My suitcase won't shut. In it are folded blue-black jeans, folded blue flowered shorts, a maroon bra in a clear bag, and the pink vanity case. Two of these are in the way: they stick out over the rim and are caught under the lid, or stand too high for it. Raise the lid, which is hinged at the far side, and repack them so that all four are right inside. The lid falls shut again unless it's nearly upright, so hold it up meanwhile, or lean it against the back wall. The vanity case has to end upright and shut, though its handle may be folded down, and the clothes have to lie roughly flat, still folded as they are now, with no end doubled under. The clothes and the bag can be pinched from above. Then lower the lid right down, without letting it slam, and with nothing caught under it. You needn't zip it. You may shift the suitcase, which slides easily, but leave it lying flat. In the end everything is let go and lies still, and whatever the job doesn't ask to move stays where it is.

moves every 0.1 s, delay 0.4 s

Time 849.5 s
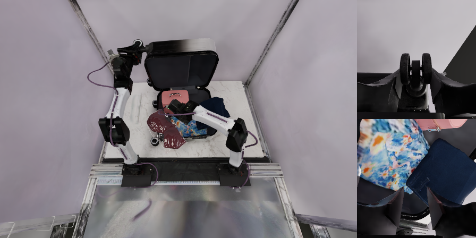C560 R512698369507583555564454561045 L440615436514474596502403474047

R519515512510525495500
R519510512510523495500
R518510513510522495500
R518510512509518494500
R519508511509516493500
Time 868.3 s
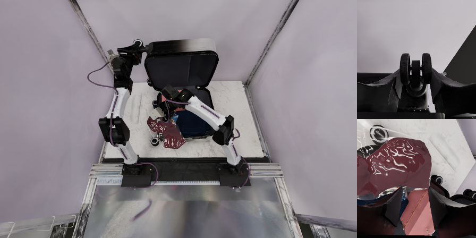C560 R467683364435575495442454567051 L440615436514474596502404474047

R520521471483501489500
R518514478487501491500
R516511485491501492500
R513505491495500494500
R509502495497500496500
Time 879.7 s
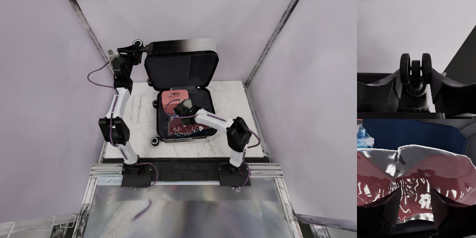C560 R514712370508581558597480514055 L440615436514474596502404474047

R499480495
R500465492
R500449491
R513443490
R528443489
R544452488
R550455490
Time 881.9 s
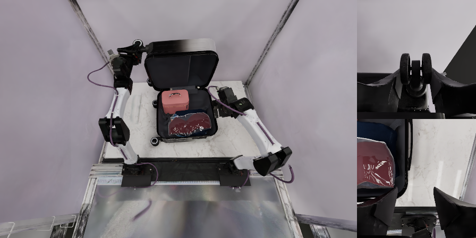C560 R563679365503581558598487512073 L440615436514474596502404474047

R502489499504487507505
R501489499504489507505
R499488498505490506500
R499487497505491506500
R499487497505491506500
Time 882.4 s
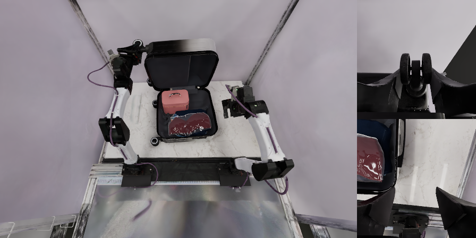C560 R573678364495581558598494518081 L440615436514474596502404474047

R500487497505492506500
R499488497504492505500
R496488497504492505500
R493488497504492504500
R492488497504493504500
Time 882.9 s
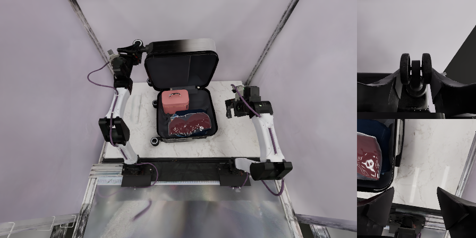C560 R576677364490580559598497521084 L440615436514474596502404474047

R492488497504494504500
R492488497504495504500
R492488497504495504500
R493488498504495503500
R495490499503496502500
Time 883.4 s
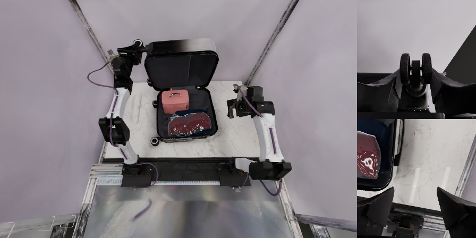C560 R577677364488580558597498523083 L440615436514474596502404474047

R497492501503498502500
R498497501
hold
hold
hold
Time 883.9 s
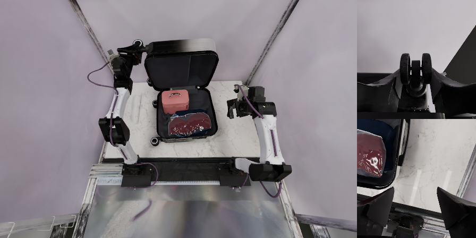C560 R576674363483578560596500527084 L440615436514474596502404474047

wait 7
L502502490497501500490
L503504480495502500490
L505508468491503499490
L506511457488503499490
L507514452485504499490
L507517450484505499490
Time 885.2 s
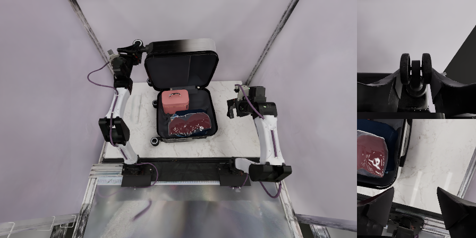C560 R575674363482577561596500528084 L441615435514475596502403474047

L507515461487504499490
L507517461487505499490
L508519460486506499490
L508520459486506499490
L509524455485507499490
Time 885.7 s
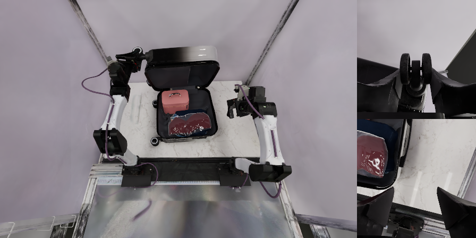C560 R575674363482577561596500528084 L442619420516488598501401487047

L509526454485507498490
L510528454485508498490
L510531454484508498490
L510533455484508497490
L510533456484508497490
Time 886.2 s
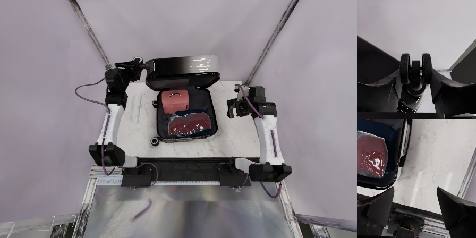C560 R575674363482577561596501528084 L443624407518501598500400501047

L510536456484508497490
L510538457483509496490
L510538458484509496490
L510540459483509496490
L510542460483508495490
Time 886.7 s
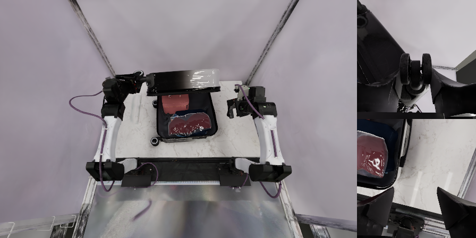C560 R575674363482577561596501528084 L444633391521516596499401517047

L510542462483508495490
L510545462483508495490
L509546463482508494490
L509547464482508494490
L509549465482508494490
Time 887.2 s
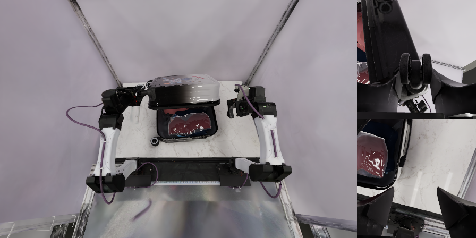C560 R575674363482577561596501528084 L445645377526530592498405532047

L509550466482507494490
L508551467481507494490
L508553469480507493490
L507555469480507493490
L507554471480507493490
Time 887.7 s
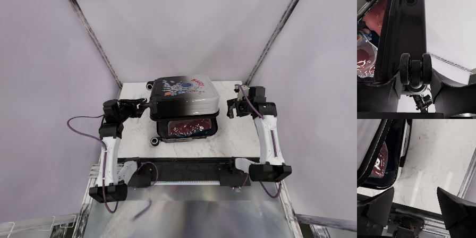C560 R575674363482577561596501528084 L446659366531542585497411545047

L507554473480506493490
L506552475480505493490
L505550477480505493490
L505550478480505493490
L505545481481504494490
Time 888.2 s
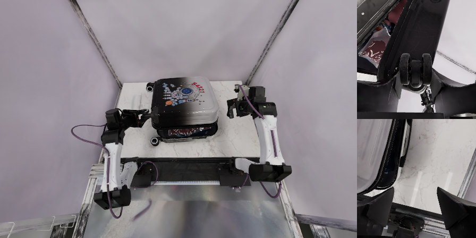C560 R575674363482577561596501528084 L447673358536551578496417556047

L504541483483503494490
L504537485484502495490
L504535486485503494490
L503534486485502495490
L503534487485502495490
